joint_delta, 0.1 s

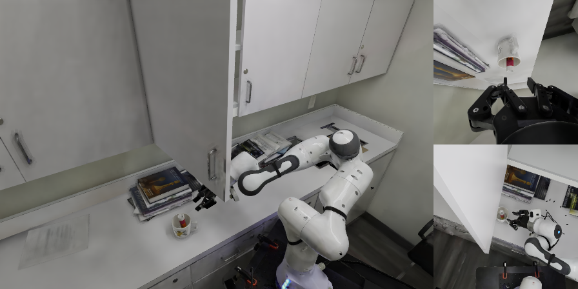R joints 71 -60 -96 -156 -39 166 -44, 482 48 183, 43 64 -64, -77 63 10, 54. Camera -58 636 1056, 48 -67 -56, -81 -59 0

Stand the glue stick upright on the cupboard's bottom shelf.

R542465461521488516461499
